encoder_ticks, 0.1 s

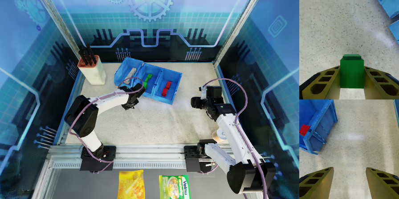R joints 4 54 43 -39 2 2, 269 -294 165, 63 0 -78, 1 -100 0, 59. L joints -39 100 66 -48 -22 -74, 297 144 72, 32 22 -92, 59 -81 1, 31. Camera -113 2 847, 50 0 -87, 0 -100 0
2089,2663,2534,1602,2072,2072,59,1607,3191,2799,1502,1800,1204,31

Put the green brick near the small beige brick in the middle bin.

2089,2663,2534,1602,2072,2072,59,1615,3171,2832,1448,1821,1276,0
